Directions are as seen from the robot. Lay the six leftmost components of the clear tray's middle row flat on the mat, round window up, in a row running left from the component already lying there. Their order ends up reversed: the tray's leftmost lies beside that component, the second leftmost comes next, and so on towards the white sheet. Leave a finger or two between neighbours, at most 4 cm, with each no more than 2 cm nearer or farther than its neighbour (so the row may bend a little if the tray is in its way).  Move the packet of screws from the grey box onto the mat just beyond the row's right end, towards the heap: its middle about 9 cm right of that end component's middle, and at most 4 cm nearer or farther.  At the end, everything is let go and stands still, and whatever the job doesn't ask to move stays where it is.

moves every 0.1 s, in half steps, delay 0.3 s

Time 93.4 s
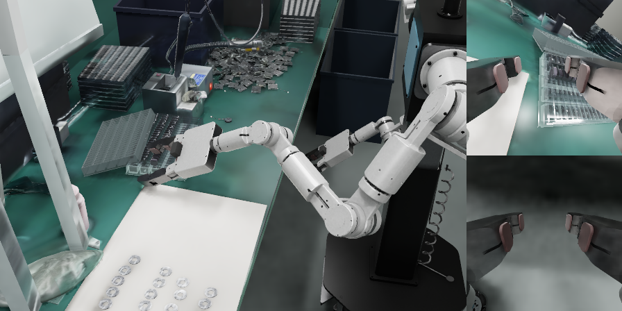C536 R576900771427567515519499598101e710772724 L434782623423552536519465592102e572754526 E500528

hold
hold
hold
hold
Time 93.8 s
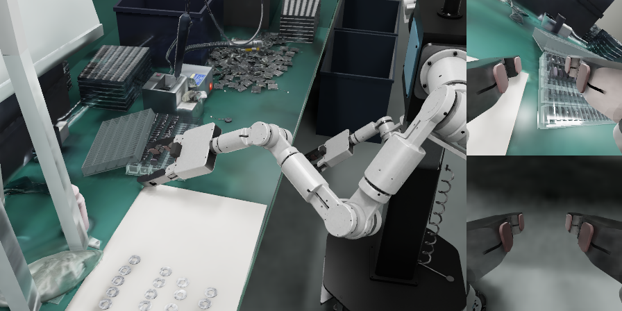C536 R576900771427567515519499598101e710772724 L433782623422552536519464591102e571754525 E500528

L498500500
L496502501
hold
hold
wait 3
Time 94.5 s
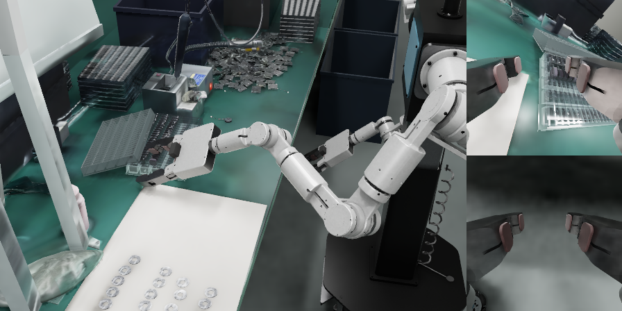C536 R576900771427567515519499598101e710772724 L432782623422551536519464591102e571753525 E500528

hold
hold
L498502500
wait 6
L498500500
L496500501
hold
hold
hold
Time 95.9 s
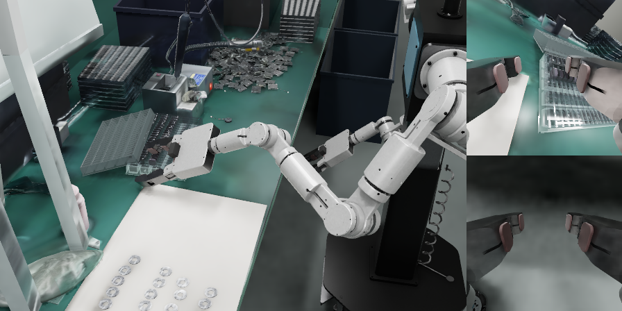C536 R576900771427567515519499598101e710772724 L431782623422551536519464591102e571753525 E500528

hold
hold
hold
L500500498
L499500496
L499500496
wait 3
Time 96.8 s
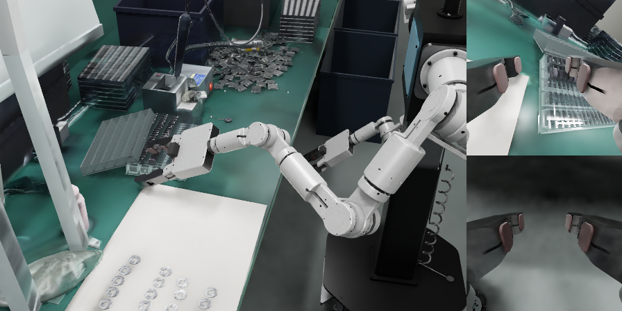C536 R576900771427567515519499598101e710772724 L431782623422551536519464591102e571753526 E500528

hold
hold
hold
hold
L498500500
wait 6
L498500502
L496500503
L496500503
hold
hold
hold
hold
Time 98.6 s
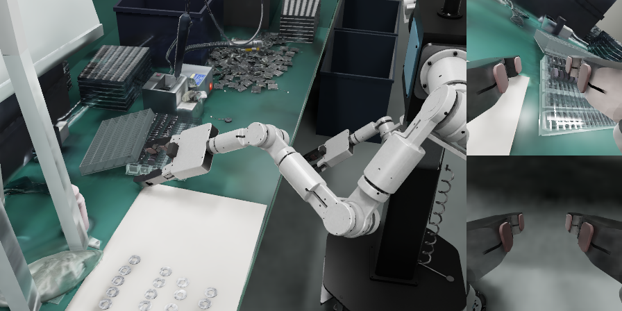C536 R576900771427567515519499598101e710772724 L430782622422551536519464591102e570753526 E500528

hold
hold
L502500498
L504498497
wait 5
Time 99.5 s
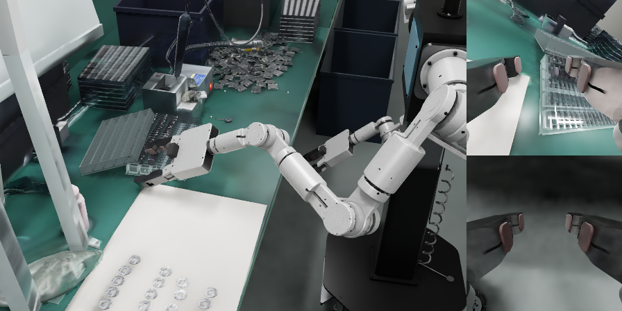C536 R576900771427567515519499598101e710772724 L431782622422551536519464591102e570753526 E500528

hold
L498500500
L496500501
L496500503
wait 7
L498500500
hold
hold
L502500500
L504500497
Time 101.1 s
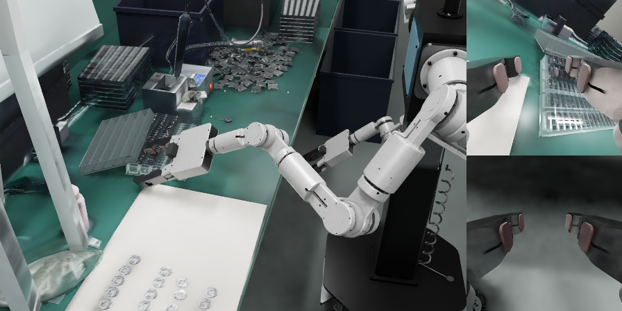C536 R576900771427567515519499598101e710772724 L430782622422551536519464591102e570753526 E500528

hold
hold
hold
hold
hold
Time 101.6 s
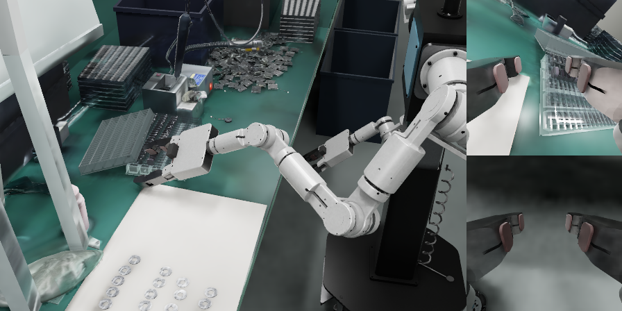C536 R576900771427567515519499598101e710772724 L430783622422551536519464591102e570753526 E500528

hold
hold
L498500500
L496500501
hold
hold
hold
L500500500
L502498500
L502498500
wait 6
L500494500
L498488500
L500482502
L502478500
L506478499
L509478496
L512482498
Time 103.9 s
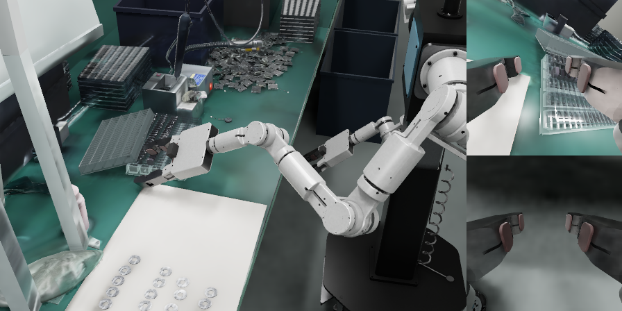C536 R576900771427567515519499598101e710772724 L431782622423552536518464592102e570752526 E500528

L514486497
L508492498
hold
hold
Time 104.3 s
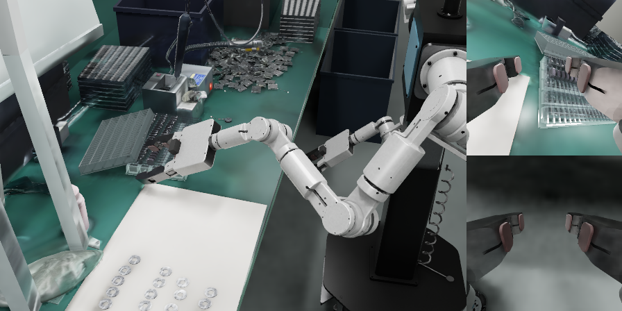C536 R576900771427567515519499598101e710772724 L433777621422552536519465592102e570752525 E500528

hold
L501488506492500502500
L502478512486500503500
L501472518486500503500
L501470518486500503500
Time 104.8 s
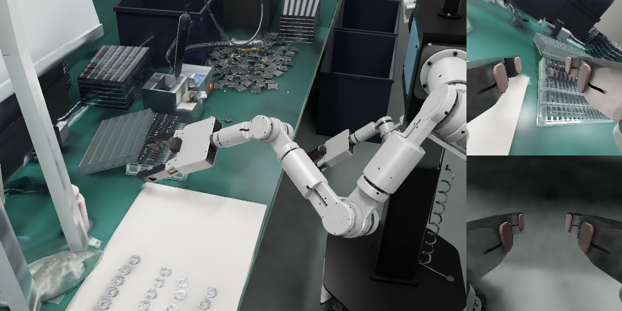C536 R576900771427567515519499598101e710772724 L434778621422554533518468593102e568750526 E500528

L500480512490502502500
L501482516491502504500
L503480518489500504500
L504478522486500503500
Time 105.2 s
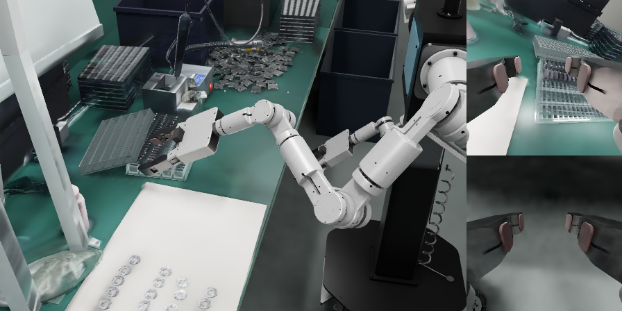C536 R576900771427567515519499598101e710772724 L435772625422554530520476595102e564747531 E500528

L503476524486500503500
L501480518490500502500
L502488522
L503492528498498500500e502502542
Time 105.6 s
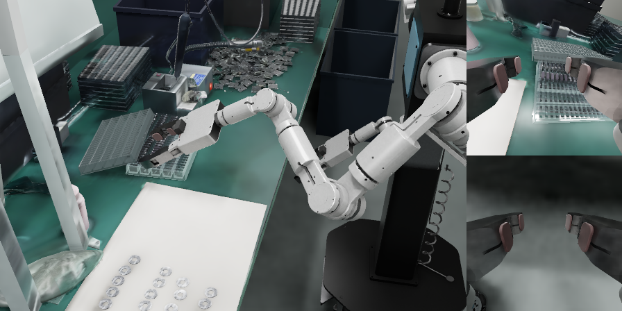C536 R576900771427567515519499598101e710772724 L435768628421556524520486597102e561744537 E500528

L506494529e504504550
L507498533498500498500
L504496530
L503494526498498498500
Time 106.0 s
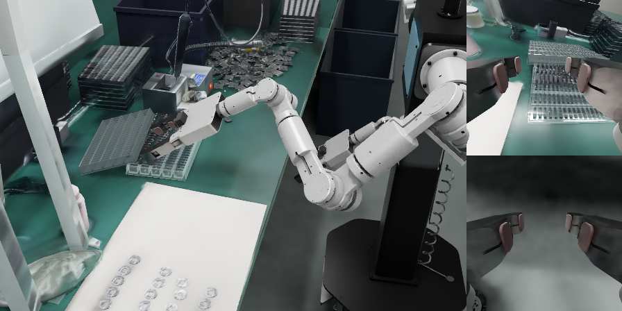C536 R576900771427567515519499598101e710772724 L436766635420556522519489597102e559742544 E500528

L505496526e505500546
L503496526498498500500e509504545
L503494526
L504498522498498498500
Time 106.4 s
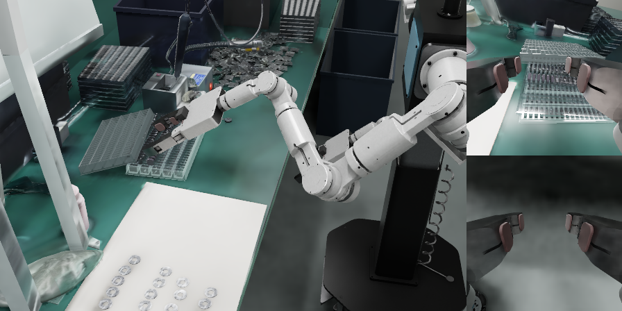C536 R576900771427567515519499598101e710772724 L437765640420557520518491598102e559741553 E500528

L504498520
L502496520
L503498516
L503498514
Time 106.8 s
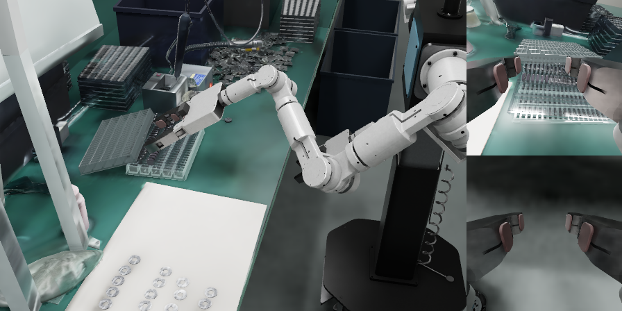C536 R576900771427567515519499598101e710772724 L438766644421558518517492598102e560740559 E500528

L501496514498498500500e505496524
L502498512e505496524
L502496512
L502498510
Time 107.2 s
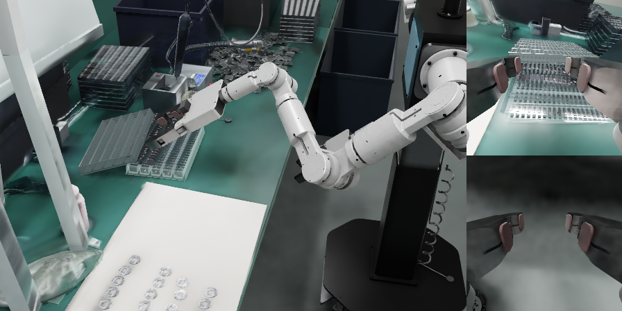C536 R576900771427567515519499598101e710772723 L438766646421558517516493599102e560740562 E500528

L502498508
L502498508
L500498508
L500498508500500498500
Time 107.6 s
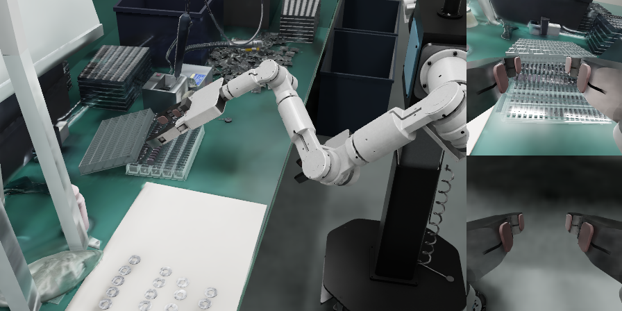C536 R576900771427567515519499598101e710772723 L439766648421559517516493599102e560739565 E500528

L501498504
L501498504
L501502504
L501504504
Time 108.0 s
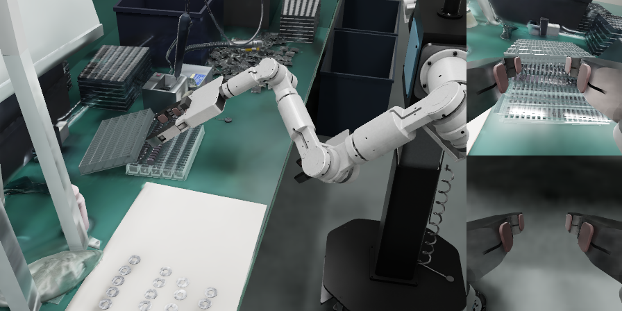C536 R576900771427567515520499598101e710772723 L438766650421559516515494599102e560738566 E500528

L501504504
L501502504
L501502504
L501504504498498500500
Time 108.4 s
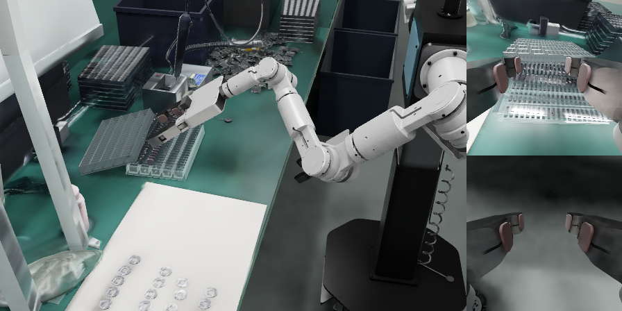C536 R576900771427567515520499598101e710772723 L439767650421559516515494599102e560738567 E500528

L501504504
L501502504
hold
hold
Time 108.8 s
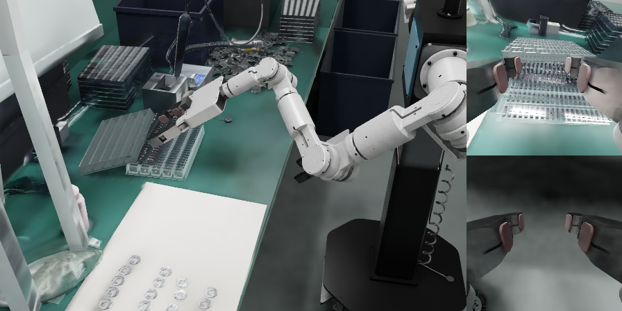C536 R576900771427567515519499598101e710772723 L439768651421559515515494599102e560738568 E500528

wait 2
L506504497500502502500
L513508495501502504500
L515512493501502504500
L513510493
L511510494500502502500
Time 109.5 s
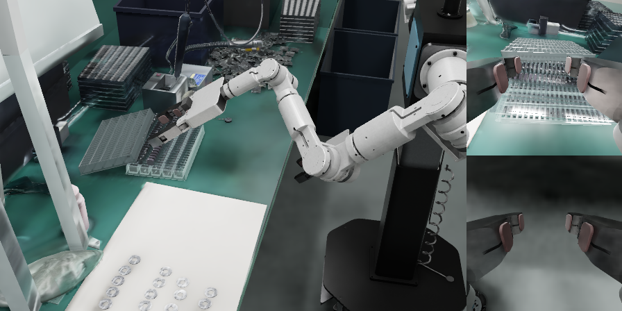C536 R577900771427567515520499598101e710772723 L440769651420558515515495599102e561740567 E500528

L506506499
L505506497e513516502
L507504496e515518503
L510508500
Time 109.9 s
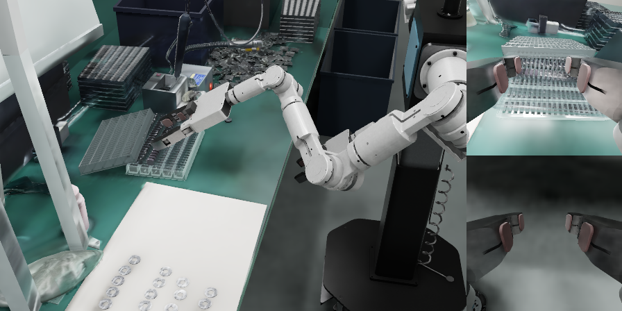C536 R577900771427567515520499598101e710772723 L442771650419557517517495598102e563744564 E500528

L510506498
L508504498
L506504499
L506504499
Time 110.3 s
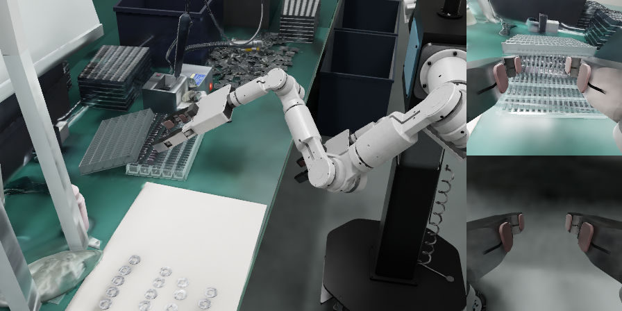C536 R577900771427567515520499598101e710772723 L444771649419556517517494598102e565746564 E500528

L506504499
L506504499
L506502499e511510504
L504502499e511512504
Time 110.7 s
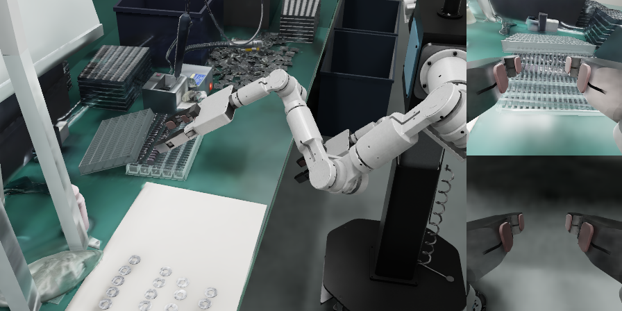C536 R577900771427567515520499598101e710772723 L445772649419556517517494598102e566747564 E500528

L504504501
L502504500
L502504500
L502504500
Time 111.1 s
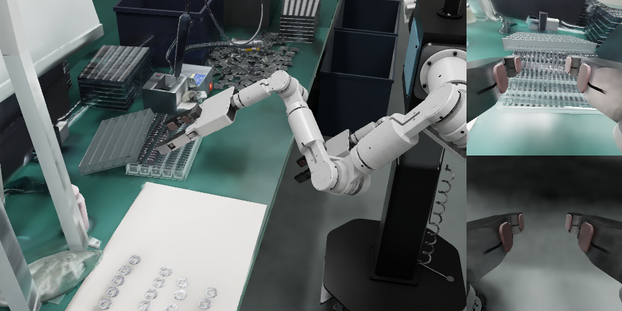C536 R577900771427567515520499598101e710772723 L446773649419556517517495598102e567749564 E500528

L502504500
L502504500
L502504500
L502504500
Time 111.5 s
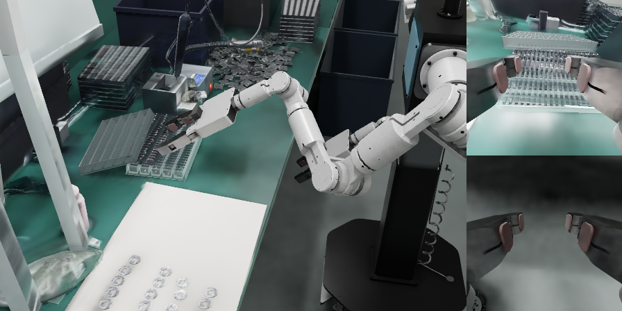C536 R577900771427567515520499598101e710772723 L446774649419557517517495598102e567749564 E500528

hold
hold
hold
hold
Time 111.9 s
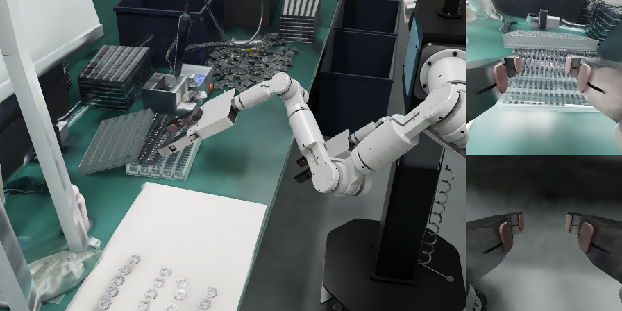C536 R577900771427567515520499598101e710772723 L446775648419557517517495598102e568750564 E500528

L500502500
L502504500
L502506500
L500506500
hold
L500504500
L500504500
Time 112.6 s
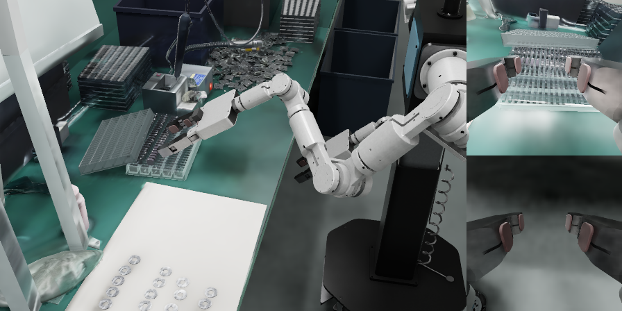C536 R577900771427567515520499598101e710772723 L447776649419556517517495598102e568750563 E500528

L500504500
L500504500
hold
hold
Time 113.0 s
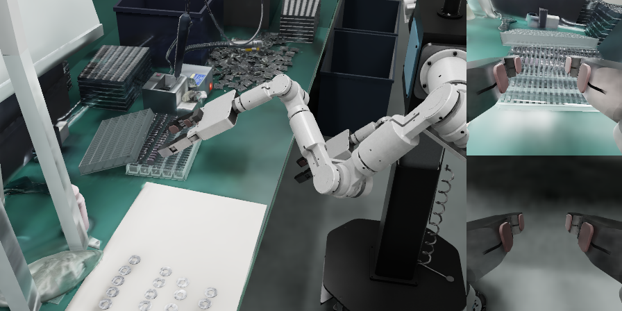C536 R577900771427567515520499598101e710772723 L447776649419556517517494598102e568750563 E500528

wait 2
L504500501
L507500503
L507498503
L506498501
L506500499
L506500499
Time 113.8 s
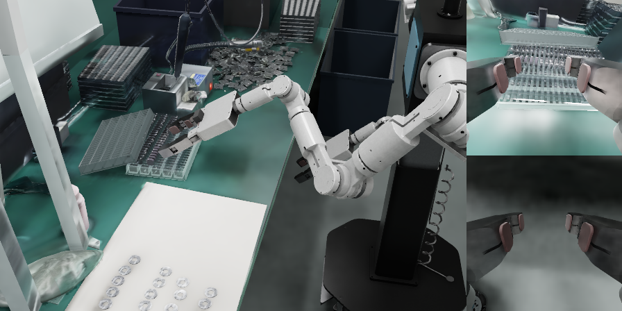C536 R577900771427567515520499598101e710772723 L447777649419556517517495598102e569751563 E500528

L506500499
L504500499e511510504
L504500499e511510504
L506500499
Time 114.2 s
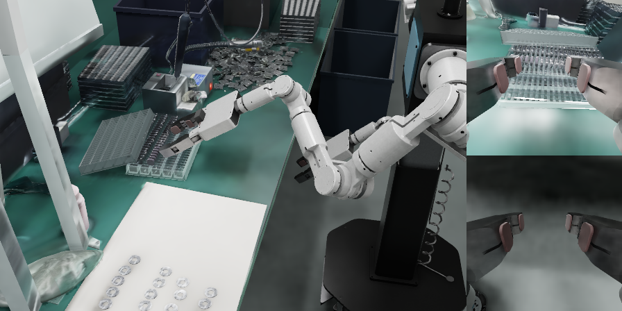C536 R577900771427567515520499598101e710772723 L449776649419556517517495598102e569752563 E500528

L506500499
L504500499
L504500499
L506500499
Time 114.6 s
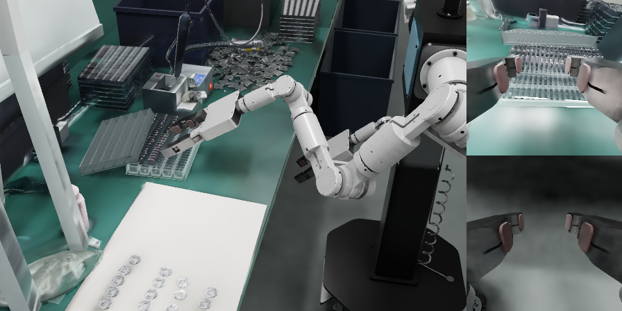C536 R577900771427567515520499598101e710772723 L449776648419556517517495598102e570753564 E500528

L506502499
L504502499
hold
hold
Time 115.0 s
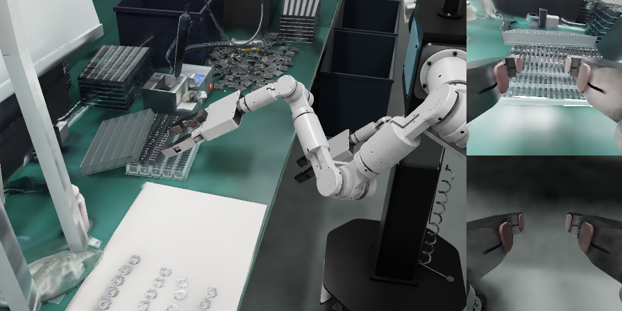C536 R577900771427567515520499598101e710772723 L450776648419556517517495598102e571753563 E500528

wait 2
L506500501
L510500500
L510500498
L510500498
L510502498
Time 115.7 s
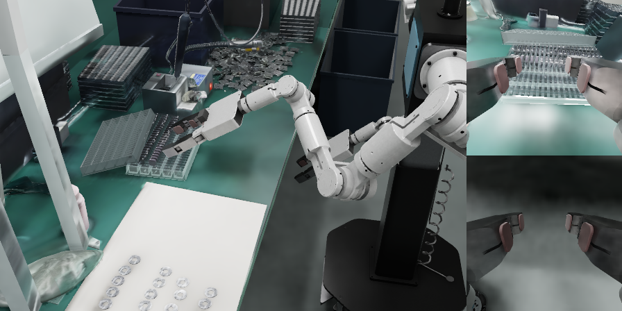C536 R577900771427567515520499598101e710772723 L451776648419556517517495598102e571754563 E500528

L508502498
L504496501
L500490502
L492484502e500496510
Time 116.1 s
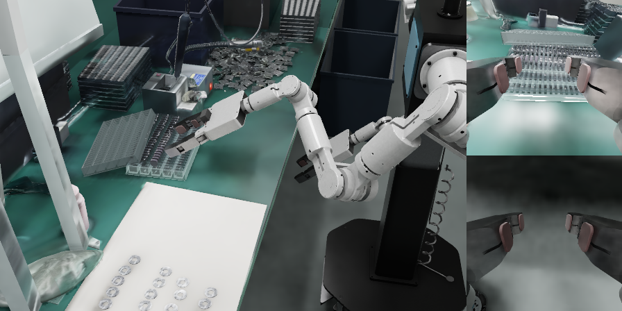C536 R577900771427567515520499598101e710772723 L453775648419555517517495598102e572754563 E500528

L486478503e494490511
L491486504
L488490502
L484492503
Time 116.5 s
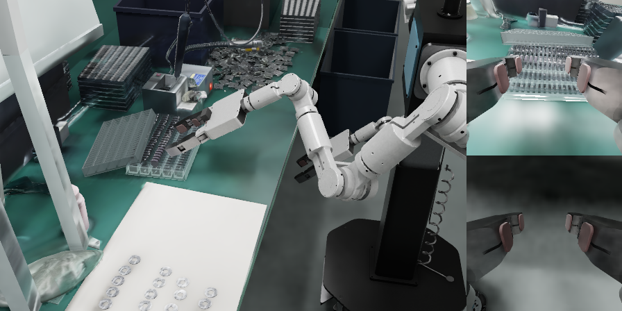C536 R577900771427567515520499598101e710772723 L453773648419556517517494598102e572754564 E500528

L484490503
L486490503
L486492503
L492494502
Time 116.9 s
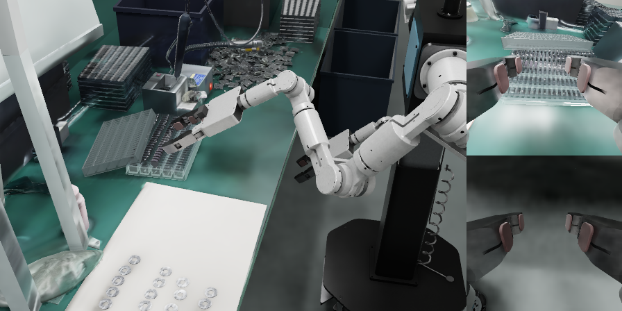C536 R577900771427567515520499598101e710772723 L450772648419556517517494598102e570752565 E500528

L492498502
L488500502
L490500502e488490492
L490498502e488490490
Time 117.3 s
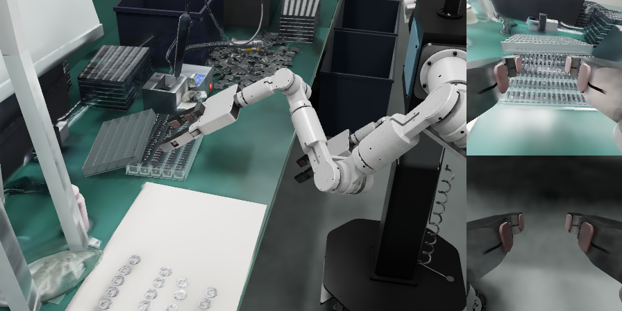C536 R577900771427567515520499598101e710772723 L448771649419556517517494598102e569750566 E500528

L490498500
L492500502
L494500501
L494500501
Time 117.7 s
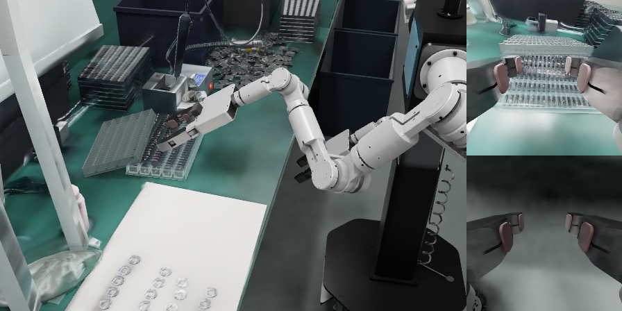C536 R577900771427567515520499598101e710772723 L446771650419556517517494598102e567748565 E500528

L494500501
L494498501
L494498501
L494500501
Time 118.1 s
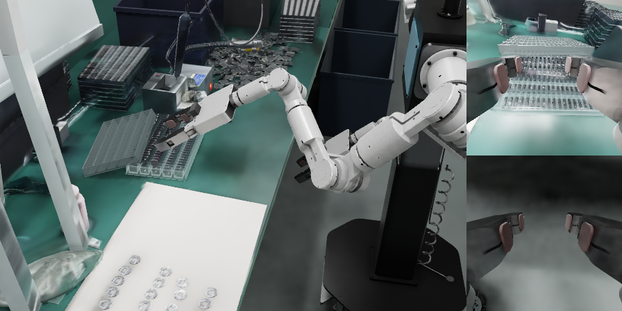C536 R577900771427567515520499598101e710772723 L444771650419556517517495598102e567748566 E500528

L494500501
hold
L498500500
L498504500
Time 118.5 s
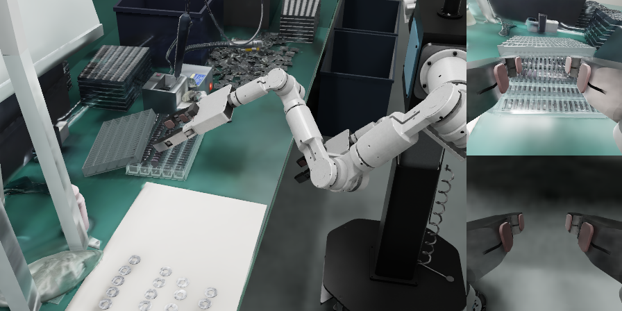C536 R577900771427567515520499598101e710772723 L443771650419556517517495598102e566747566 E500528

L498504500
L498504500
L498504500e496498491
Le494496491
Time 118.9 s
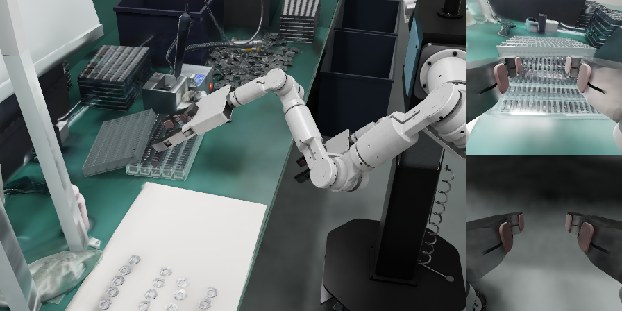C536 R577900771427567515520499598101e710772723 L443772650419556517517495598102e566747566 E500528

hold
hold
hold
L504502497
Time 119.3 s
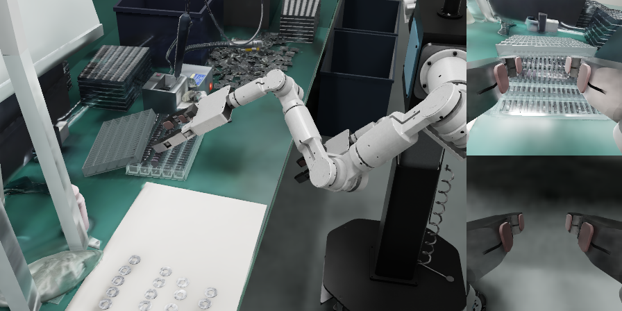C536 R577900771427567515520499598101e710772723 L442772650419556517517494598102e566747565 E500528

L507504496
L507504496
L505504497
L505504497
L505504497
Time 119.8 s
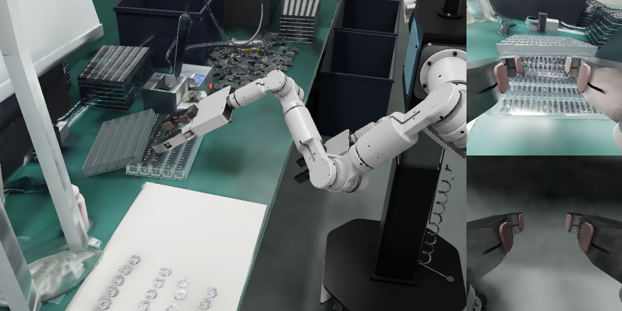C536 R577900771427567515520499598101e710772723 L443773650419556517517495598102e566747564 E500528

L504502497
L502504500
L502504500
L504504499
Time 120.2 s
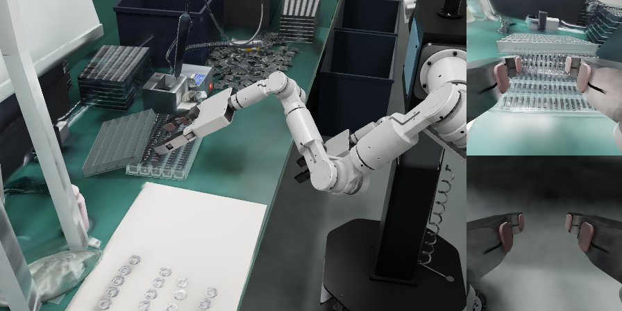C536 R577900771427567515520499598101e710772723 L444774649419556517517495598102e566748564 E500528

L502504500
L502504500
L502504500
L502506500e509506506
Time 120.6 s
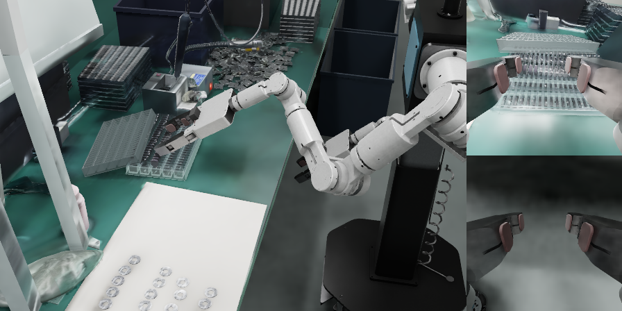C536 R577900771427567515520499598101e710772723 L444775649419556517517495598102e567749563 E500528

L500506500e507506507
L500506500
L500504500
hold
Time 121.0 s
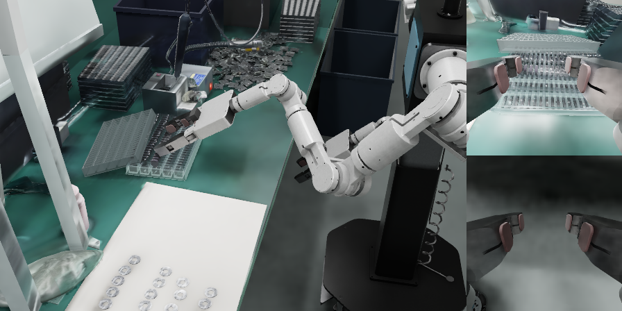C536 R577900771427567515520499598101e710772723 L444775649419556517518496598102e568750564 E500528

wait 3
L498502500
L496502501
L496502501
L496502501
L494502501
